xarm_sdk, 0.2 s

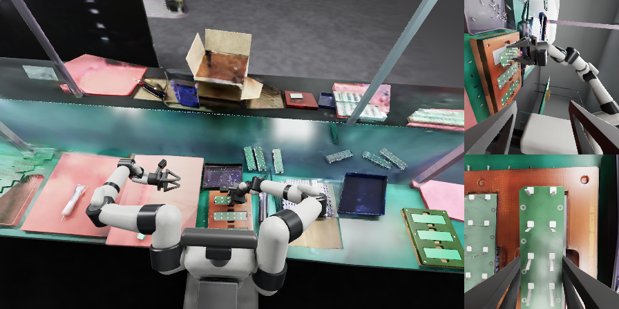R 355 -24 45, -13 47 -87, 99 9 -10, 43. L 365 229 202, 0 -99 -17, 8 -17 98, 62. Camera -154 -23 1235, 56 0 -83, 4 -100 3
right.set_servo_cartesian([355.1, -23.6, 45.3, -173.7, -28.5, 92.4])
right.set_gripper_position(411)
left.set_servo_cartesian([364.8, 228.7, 201.9, 100.0, 4.5, 0.8])
left.set_gripper_position(581)

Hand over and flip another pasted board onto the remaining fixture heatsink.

right.set_servo_cartesian([358.4, -26.9, 45.3, -174.1, -28.5, 92.5])
right.set_gripper_position(310)
left.set_servo_cartesian([364.8, 228.6, 202.0, 100.0, 4.5, 0.8])
left.set_gripper_position(586)
